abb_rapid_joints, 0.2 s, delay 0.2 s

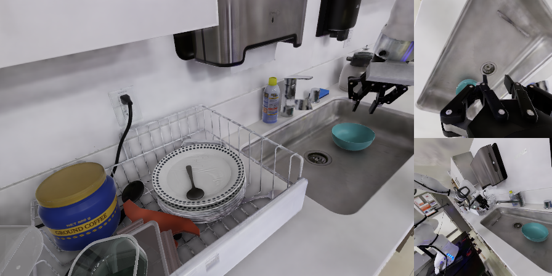R joints -19 -4 10 -140 -12 149 58, 527 -91 194, 21 -14 -97, 83 55 10, 41. Camera 294 617 519, 70 -47 -54, -60 -80 -9
MoveAbsJ [-18.8,-3.7,10.5,-139.6,-12.5,149.0,57.7], vmax, fine, tool0;
g_MoveTo 40.6;

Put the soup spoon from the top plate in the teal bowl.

MoveAbsJ [-11.4,-10.6,18.3,-143.8,-18.2,151.4,56.8], vmax, fine, tool0;
g_MoveTo 35.5;
